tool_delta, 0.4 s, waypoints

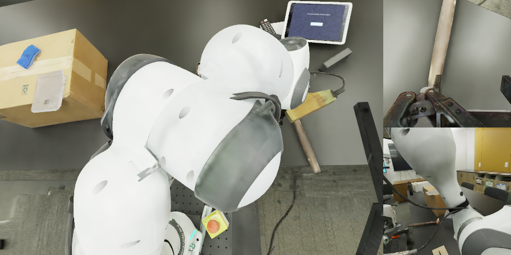R 215 800 257, 17 95 -25, -91 6 -40, 76. Camera 954, -19 94 28, 98 20 0

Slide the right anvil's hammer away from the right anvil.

R502446558490472514499
